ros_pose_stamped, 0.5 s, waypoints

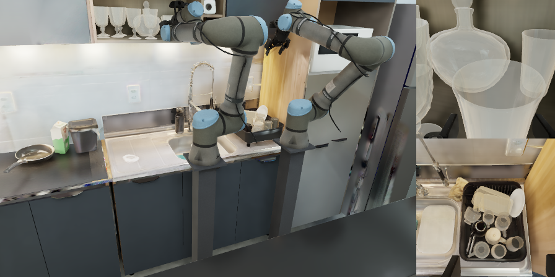R 373 -317 600, 46 0 -89, 2 -100 1, 88. L 602 263 735, 91 24 -34, 25 -97 0, 79. Camera -1167 737 888, 84 -35 -42, -38 -93 3
right_pose: {position: {x: 0.3731, y: -0.3169, z: 0.6004}, orientation: {x: 0.971, y: 0.009, z: 0.238, w: 0.002}}
right_gripper: {position: 0.0876}
left_pose: {position: {x: 0.6023, y: 0.2625, z: 0.7350}, orientation: {x: -0.811, y: -0.104, z: -0.571, w: 0.075}}
left_gripper: {position: 0.0795}

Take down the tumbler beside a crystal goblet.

left_pose: {position: {x: 0.6023, y: 0.2625, z: 0.7354}, orientation: {x: -0.811, y: -0.104, z: -0.571, w: 0.075}}
left_gripper: {position: 0.0371}
